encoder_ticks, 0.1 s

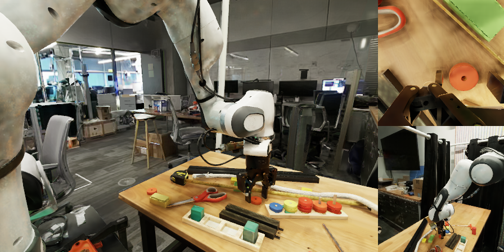R joints 20 45 -17 -108 22 149 99, 618 27 14, 0 0 -100, 94 -34 0, 56. Camera 58 -301 387, 64 74 -20, 76 -65 -2
2279,2554,1851,817,2294,3749,3171,56

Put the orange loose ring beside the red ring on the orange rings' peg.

2280,2550,1850,813,2293,3744,3171,56
